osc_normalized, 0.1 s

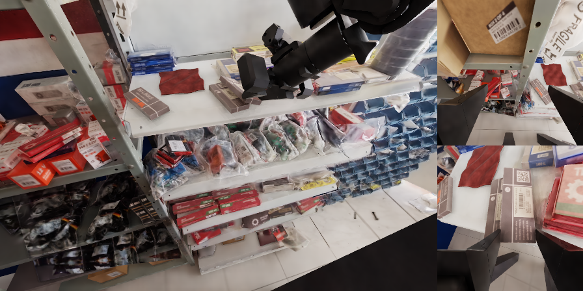R 375 -88 26, 53 41 -74, 22 -91 -35, 44. L 348 308 292, 77 -1 -63, 0 -100 1, 86. Camera 46 79 232, 68 -17 -71, -25 -97 0

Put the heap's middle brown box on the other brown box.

[-0.015, 0.009, 0.048, 0.000, 0.000, 0.000, 1.00, 0.000, 0.000, 0.000, 0.000, 0.000, 0.000, -1.00]
